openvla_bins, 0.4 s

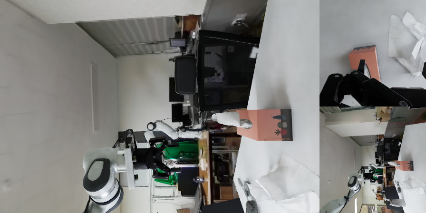R 72 177 670, 99 -8 -14, 10 98 15, 84. Camera 421, -100 3 8

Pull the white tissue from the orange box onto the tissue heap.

159 88 193 65 124 131 255
